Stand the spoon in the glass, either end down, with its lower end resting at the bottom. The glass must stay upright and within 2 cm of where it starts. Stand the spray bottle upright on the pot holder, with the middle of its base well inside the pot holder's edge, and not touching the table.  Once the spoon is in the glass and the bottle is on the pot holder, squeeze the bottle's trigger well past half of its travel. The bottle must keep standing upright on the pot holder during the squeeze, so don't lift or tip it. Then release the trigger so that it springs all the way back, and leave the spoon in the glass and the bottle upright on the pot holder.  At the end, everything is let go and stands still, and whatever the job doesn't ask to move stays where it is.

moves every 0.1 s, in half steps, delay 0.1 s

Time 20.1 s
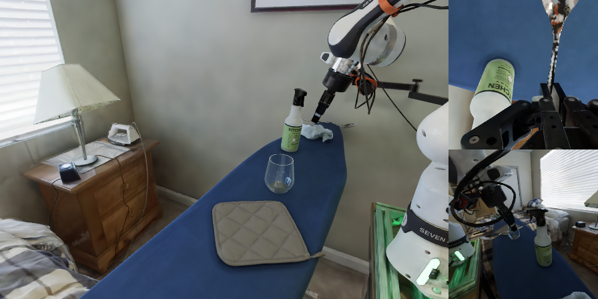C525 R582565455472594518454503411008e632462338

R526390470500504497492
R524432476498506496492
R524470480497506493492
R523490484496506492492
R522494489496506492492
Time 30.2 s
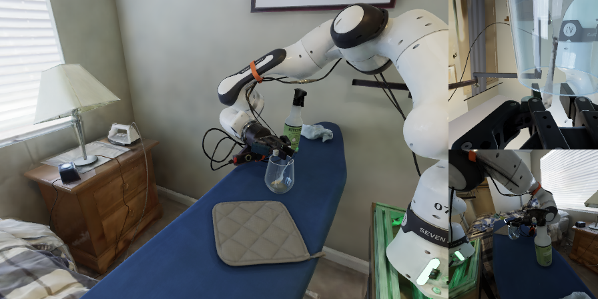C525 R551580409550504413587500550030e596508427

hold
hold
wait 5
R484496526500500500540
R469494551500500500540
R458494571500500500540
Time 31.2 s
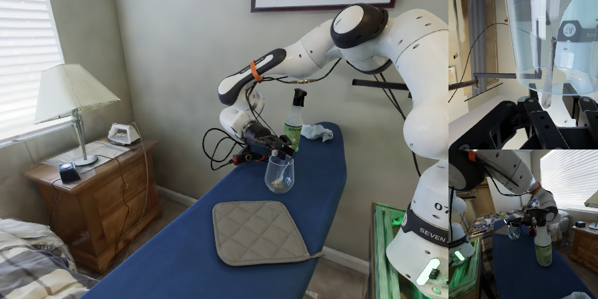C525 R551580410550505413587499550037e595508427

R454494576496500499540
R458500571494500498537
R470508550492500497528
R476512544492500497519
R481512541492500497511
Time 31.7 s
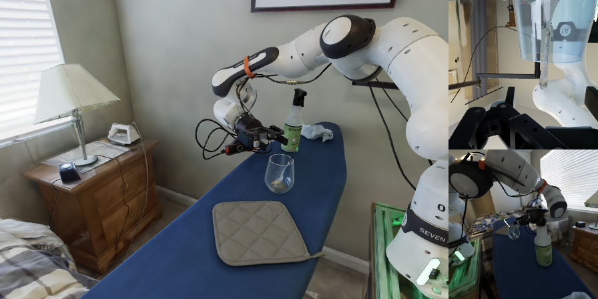C525 R545578420549508413587500550081e590514427

R482510539493500495500
R485508536493500495500
R487510532495500494500
R488510531495500494500
R489510529496500495500
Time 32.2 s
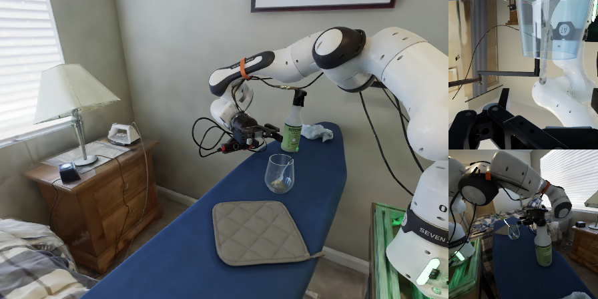C525 R542578425550507413587501550087e586521428

R491510530495500497500
R494510525495500497500e485564507
R498512520493500495500
R500512514493500495500
R502512511493502495500
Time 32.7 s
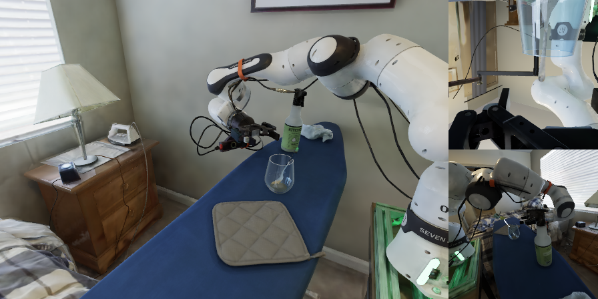C525 R540578428550507414586501550087e584525428

R503510510495502497500
R504508508495500497500
R504508508
R503508507
R502506504
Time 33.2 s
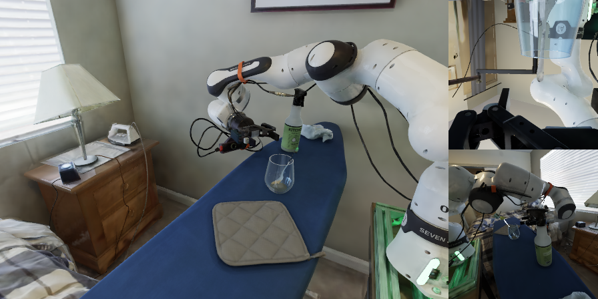C525 R540579429551505414586500551087e583529428

hold
hold
R500496500
R500496497
R500496497
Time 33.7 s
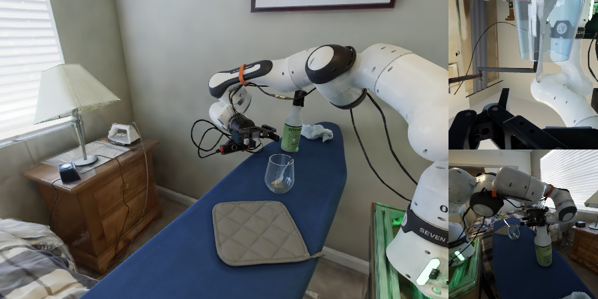C525 R540579429550504413587501550087e583531429

hold
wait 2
R501500498502500497500e501492498
R503502500509498491500e500488497
R504508501519496484500e498480496
R508512503530496475500e496472492
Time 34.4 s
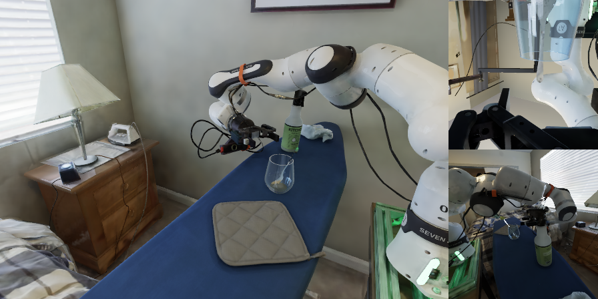C525 R541580429550504414586496550087e583530428

R509518504541494465500e494460491
R511524508554494457500e492450487
R514530512564494450500e491442484
R518530520574494447500e491436479
R524530529582494443500e492428477
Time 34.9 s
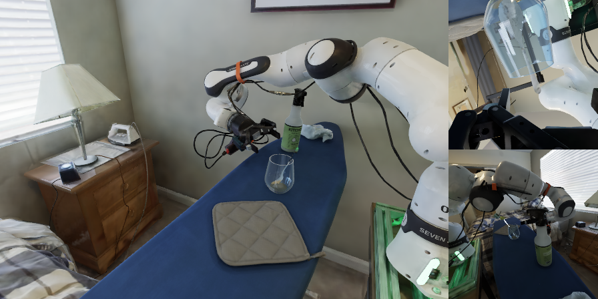C525 R543582432556514418579462548087e582526427

R530526538591496439500e492424473
R533522547597498438500e495418469
R537516555603500440500e497414466
R540510565609502442500e498412462
R543500574612502444500e500410458
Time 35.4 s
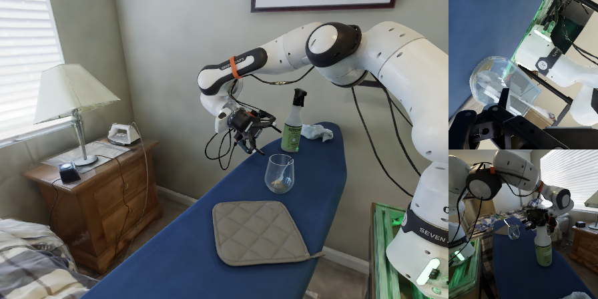C525 R548586442569534436549413507087e579514422

R544492580614504448500e502410455
R544482584615504454500e503412453
R541474588615504461500e507412451
R538466588613504467500e510414448
R537458587612504473500e511418449
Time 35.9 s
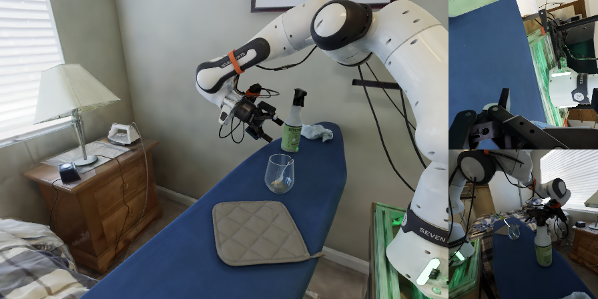C525 R555581459580547464521421442087e579502415

R534454585607504477500e512422448
R530452579602504483500e514428449
R524452573594502488500e514434452
R520454565585502494500e515440454
R517458556576500497500e515446457
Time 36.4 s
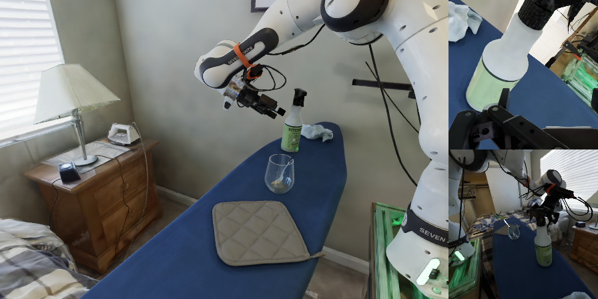C525 R560570475586550492510469406087e580491408

R513462548566500500500e515454462
R511470540556498500500e514460466
R508480530543498501500e511468474
R505494521530496502500e509478480
R502506511518496503500e508484486
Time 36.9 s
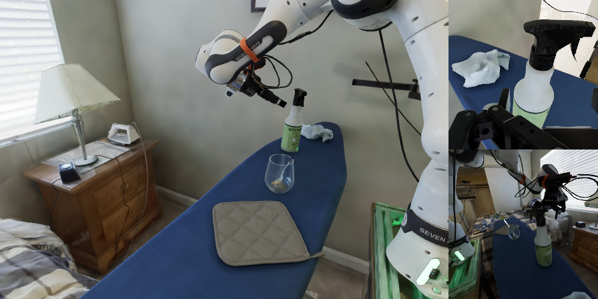C525 R561562482587549506508499400087e582486403

R501512506510496502500
R499514504508496503500
R498514503506496502500
R497514505505494503500
R498512503
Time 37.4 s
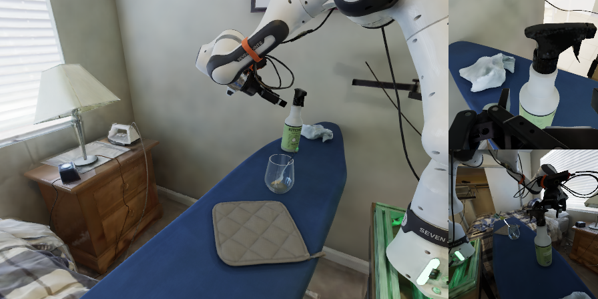C525 R562562483587548509508504400087e582484402

R500506500
hold
hold
hold
hold
